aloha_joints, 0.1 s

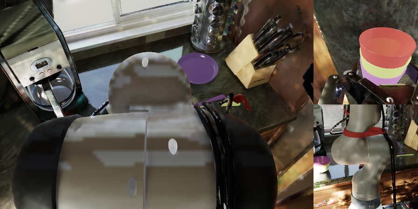R joints -8 -2 -11 -150 -26 149 97, 407 -174 233, -3 -22 -98, 100 -9 -2, 88. Camera -6 -8 1007, 56 -20 -80, -33 -94 0
[-0.146, -0.031, -0.198, -2.611, -0.449, 2.601, 1.691, 1.00]

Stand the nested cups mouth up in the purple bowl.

[-0.146, -0.047, -0.197, -2.626, -0.454, 2.613, 1.692, 1.00]
